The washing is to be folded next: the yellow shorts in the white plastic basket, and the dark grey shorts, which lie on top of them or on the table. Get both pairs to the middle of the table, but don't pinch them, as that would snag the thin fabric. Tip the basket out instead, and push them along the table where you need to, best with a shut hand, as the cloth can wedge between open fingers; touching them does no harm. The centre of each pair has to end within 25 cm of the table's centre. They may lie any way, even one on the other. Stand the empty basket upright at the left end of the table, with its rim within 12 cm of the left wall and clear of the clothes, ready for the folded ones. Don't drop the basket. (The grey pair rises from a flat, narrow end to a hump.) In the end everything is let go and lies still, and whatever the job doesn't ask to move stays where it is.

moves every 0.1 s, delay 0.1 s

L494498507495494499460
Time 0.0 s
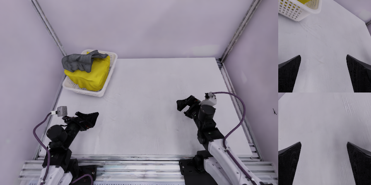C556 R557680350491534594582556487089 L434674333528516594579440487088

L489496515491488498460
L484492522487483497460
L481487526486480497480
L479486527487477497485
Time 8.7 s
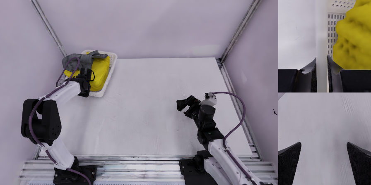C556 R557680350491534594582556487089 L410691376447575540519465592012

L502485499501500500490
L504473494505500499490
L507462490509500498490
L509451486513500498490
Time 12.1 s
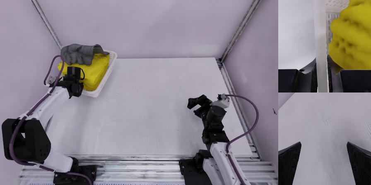C556 R574677350512530595581552473089 L407675370453572552530458585012

R535470498505510492500 L498493490499524494490
R537470495505511491500 L499495490499527494490
R533473495504510492500 L503497491499525493490
R533471493504510491500 L504498489499528494490
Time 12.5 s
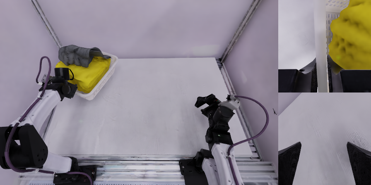C556 R585673348526527593580549464089 L401673367461573556542460582012

R533470491504510490500 L506498488499530493490
R530472491503509491500 L510498489500529493490
R533470488503511490500 L511497488500530493490
R532469486503511490500 L512497487501532493490
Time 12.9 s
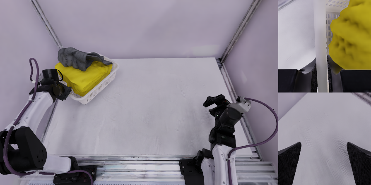C556 R595669345538523590578545456089 L395673365469575558554464576012

R527472488503509491500 L516498488501530491490
R530470484502511490500 L516497487501532492490
R530470481501511490500 L518495487500534493490
R526471483501510490500 L522495488500532492490
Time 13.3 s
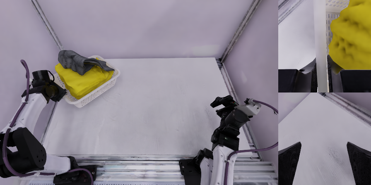C556 R604665341550519585574541447089 L391673362476576561567467567012

R527469479502512490500 L525488490500532494490
R526470477501512489500 L528481492500533496490
R522472480500510491500 L530479493500530495490
R526469474500512490500 L532474496499529497490
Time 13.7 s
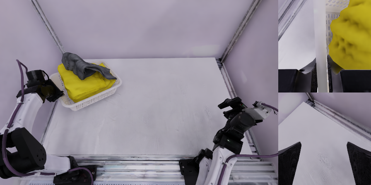C556 R612660334561515578570536438089 L389671361481576563580475554012

R525468472499513489500 L535471496498528500490
R520471475500511490500 L536477494496525498490
R520470472499512489500 L539476495495524501490
R519470471498512489500 L539477494493522504490
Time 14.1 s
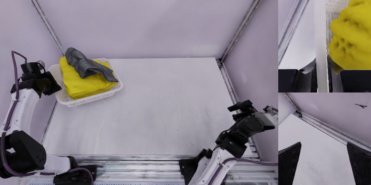C556 R620655327572510568563531429089 L390659365483572568590483541012

R517471473498511490500 L534484491492519503490
R510475483499507492500 L533482493492518506490
R502480494500502495500 L532483495491517508490
R500484498500500496500 L528492493489515506490
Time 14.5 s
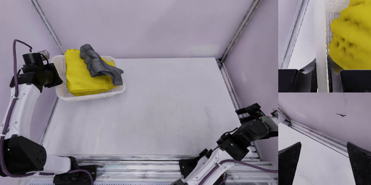C556 R625652319580507559556527421089 L395647367481568571595495530012

R499484499500500496500 L531491494489516508490
R499483499500500496500 L532491494489516510490
R499483500501499496500 L527497492489514507490
R499484499501499496500 L530493494490515510490
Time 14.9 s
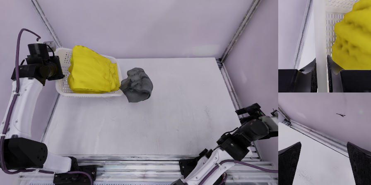C556 R625651319580507559556526421089 L400637370476564573597511522012

R500490500 L531496494488515514490
R500496501 L533499494486516520490
R500499501 L535501494485517524490
L537506493485517525490
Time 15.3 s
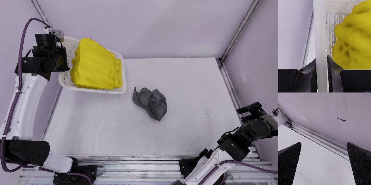C556 R625648319580504560557525422089 L409625374474556578596523515012

L535508493485516527490
L535509494487514529490
L536509496488514530490
L537510497490513531490
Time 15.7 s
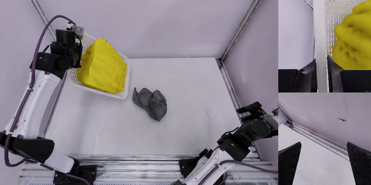C556 R625648319580504560558525422089 L423619375472550582590543504012

L537508500492513531490
L524509500493510525490
L524508502494509526490
L528507502495509527490
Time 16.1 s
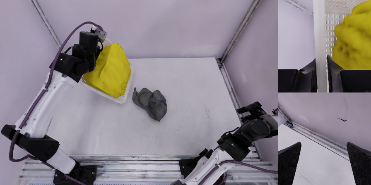C556 R625648319580504560558525422089 L436617376471543586579561496012

L523510502494507526490
L531512502494508527490
L535513502494508528490
L529513501494507527490
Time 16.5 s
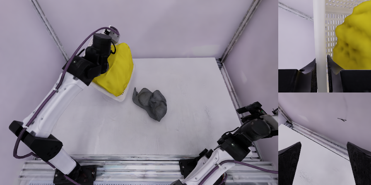C556 R625648319580504560558525422089 L446613377470533589569572497012

L531512501494506529490
L534512500494506531490
L530514500494505530490
L534513498494503532490
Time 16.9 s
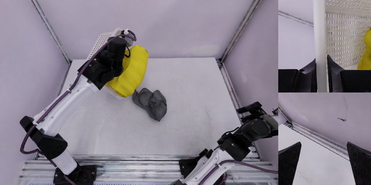C556 R625648319580504560558525422089 L457610377469523592558582499012

L533513497493502532490
L532515496493501533490
L522520498490501530490
L518520498489501528490
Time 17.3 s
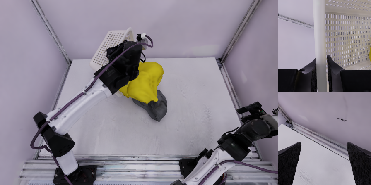C556 R625648319580504560558525422089 L467607375466513593546589505012

L515520499488501527490
L517521499488501528490
L518523500487502527490
L518523500487503527490
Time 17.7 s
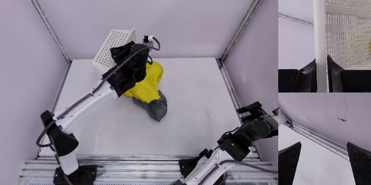C556 R625648319580504560558525422089 L471606374462508592539592508012

L517523501486503526490
L516523502486503525490
L516524503486503525490
L517525503486504526490
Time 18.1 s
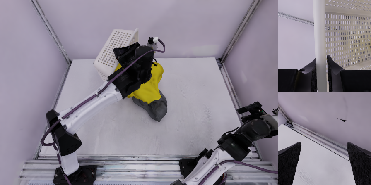C556 R625648319580504560558525422089 L474605373460505591535593510012

L515525503486504525490
L512525504485505524490
L511527506485505523490
L510529507484505523490
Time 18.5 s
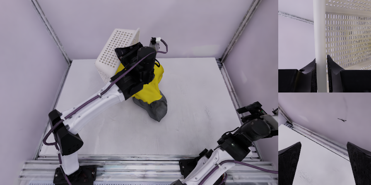C556 R625648319580504560558525422089 L475604372459503591533594512012

L511529508484505523490
L511529508484505523490
L510528507485505522490
L506522504486505520490
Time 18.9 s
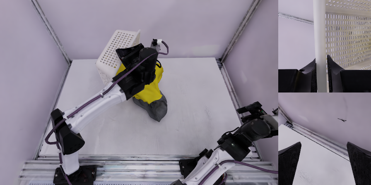C556 R625648319580504560558525422089 L477606373459504591528595509012

L502515501489504516490
L499511499491503512490
L498510498493501509490
L496506498495500506490
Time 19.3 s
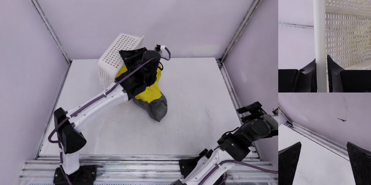C556 R625648319580504560558525422089 L479610374462507592518598500012

L496503497497499504490
L496501498
L497499498
L497498498
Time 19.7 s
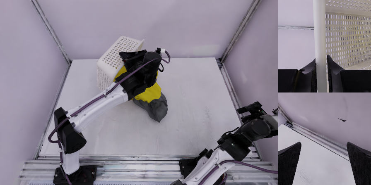C556 R625648319580504560558525422089 L479612374462509592513599496012

L497497498
L497497498
L498497499
L497497499
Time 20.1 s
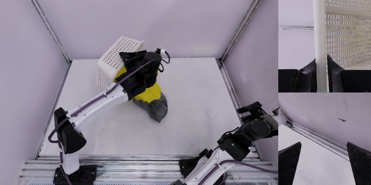C556 R625648319580504560558525422089 L479612374462509592512599495012

L498497499
L498497498
L498497498
L498497499
L498497499
L499497499
L499498499
L485492501503497496490
L471487503505494493490
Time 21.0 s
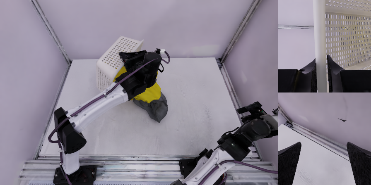C556 R625648319580504560558525422089 L478612374462509592512599496012

L459482505507491490490
L463483506507492490490
L460482507509491488490
L462485506509491488490
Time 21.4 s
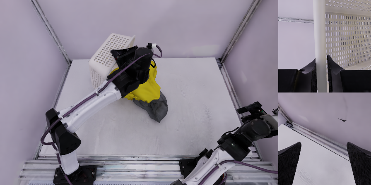C556 R625648319580504560558525422089 L468608374456508589518598500012

L461487507510491486490
L456486508511490485490
L453486507512490484490
L456487506513491484490
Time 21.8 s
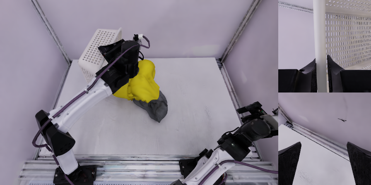C556 R625648319580504560558525422089 L456603375448506585527596510012

L457489505514491484490
L458491505515492483490
L464493506514493484490
L462494505515493484490
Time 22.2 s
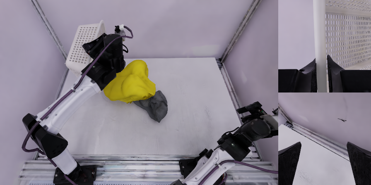C556 R625648319580504560558525422089 L441600374439504579536590523012

L461496505515493483490
L466498505514495485490
L464499504515494484490
L463502502515495484490
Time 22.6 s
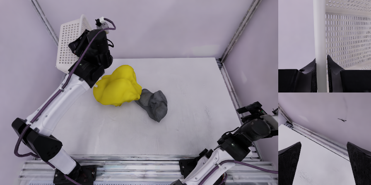C556 R625648319580504560558525422089 L428597373431503572543582538012

L469504504514496485490
L467507502515496485490
L466509501516496484490
L473511503514498486490
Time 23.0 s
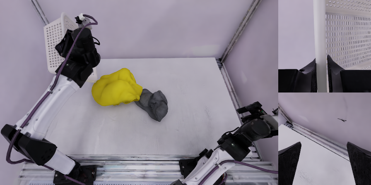C556 R625648319580504560558525422089 L416597370425503566548571552012

L472512501516497484490
L472515499517497483490
L480516501514499486490
L478520498516498484490
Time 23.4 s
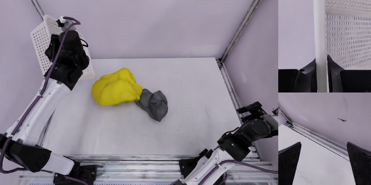C556 R625648319580504560558525422089 L405600365420504560551558564012

L479523495518498482490
L486521499515500485490
L485524495516499483490
L486527494518498481490
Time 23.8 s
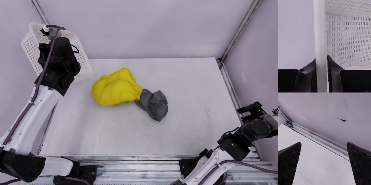C556 R625648319580504560558525422089 L397605360417507555552544573012

L490526498515499484490
L489530496516498482490
L490533495517498481490
L493530498515499483490
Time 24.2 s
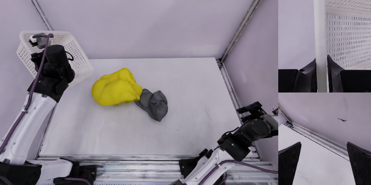C556 R625648319580504560558525422089 L393611354416511553554528579012

L492533496515498482490
L492535496517497480490
L494533499515497481490
L494537497515496480490
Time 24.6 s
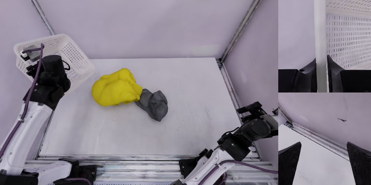C556 R625648319580504560558525422089 L389621349416517551553513584012

L496539498516496479490
L498537501514497481490
L498540500513496479490
L499540502514495478490
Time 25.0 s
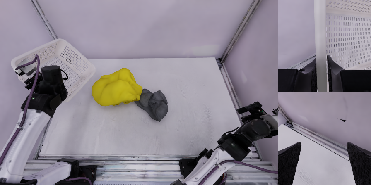C556 R625648319580504560558525422089 L387631344416525549550498587012

L500537504513495479490
L502542503512494478490
L504543504512493477490
L504539506512494479490
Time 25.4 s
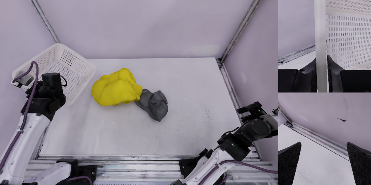C556 R625648319580504560558525422089 L386642341418535546543485589012

L505542505511493478490
L507544506511493477490
L508539507511493479490
L511542507509492478490
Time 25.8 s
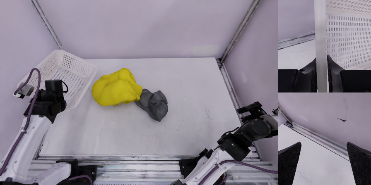C556 R625648319580504560558525422089 L387654338423547543534474590012

L513543508509492477490
L512540509508492478490
L514546509506491478490
L515547510505491478490
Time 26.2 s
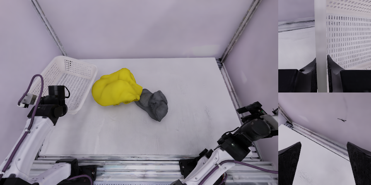C556 R625648319580504560558525422089 L389665337429557541524465591012

L516546510505491479490
L513543510503492482490
L510536511503493486490
L507530513503494489490
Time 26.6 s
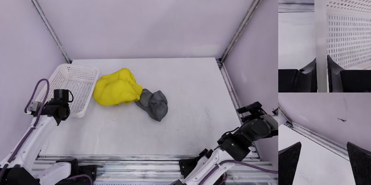C556 R625648319580504560558525422089 L393677336436568536513463592012

L505526513503494491490
L504520513504495493490
L503518513503496494490
L502517512503497495490
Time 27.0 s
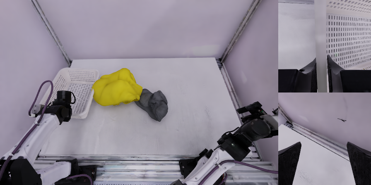C556 R625648319580504560558525422089 L394682336438571533508463593012

L502518512502498496490
L501519510502498496490
L501520509501498497490
L501519507500498497490
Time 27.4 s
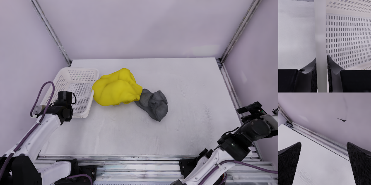C556 R625648319580504560558525422089 L395685337439571535507461592012

L500517506499498497490
L500515505498499497490
L500514504498499497490
L500514503498499497490
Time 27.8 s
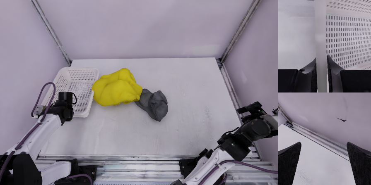C556 R625648319580504560558525422089 L395686338439571535506460591012

L500514503498499498490
L501513502498499498490
L501510499497500498490
L501508496497500499490
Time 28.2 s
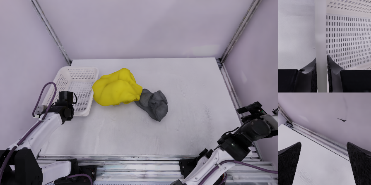C556 R625648319580504560558525422089 L394687340440571535504459591012

L501506495496501499490
L501505494496501499490
L501504494496501500490
L501503495497501500490
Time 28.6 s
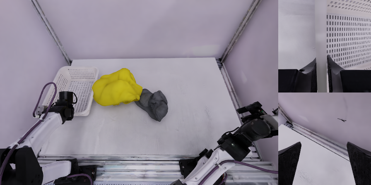C556 R625648319580504560558525422089 L394688340440572535503458591012

L501503495497501500490
L501503495497500500490
L501503495497500500490
L501503495497500500490
L500502496
L500501497
hold
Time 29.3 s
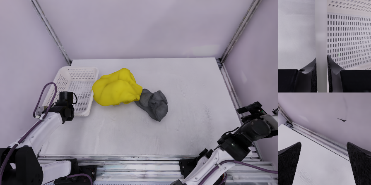C556 R625648319580504560558525422089 L395689340441573534503460591012

hold
hold
hold
L500498501
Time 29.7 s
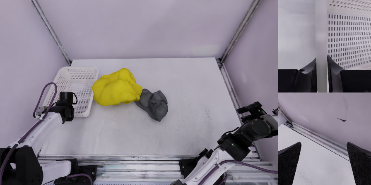C556 R625648319580504560558525422089 L395689339441574533503461592012

L500498502
L500498502
L500498502501500501524
L500498502501500501524
L500498502501500501522
L499496506503500501500
L499495506504500501500
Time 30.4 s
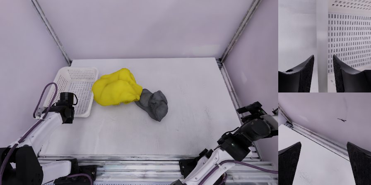C556 R625648319580504560558525422089 L395690337441575531503464593035

L499495506504500501500
L499495506504500501500
L499496505503500501510
L499497504502500500510
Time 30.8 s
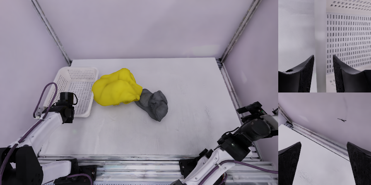C556 R625648319580504560558525422089 L395690338441574532503463593036

L499498502502500500508
L499498501
hold
hold
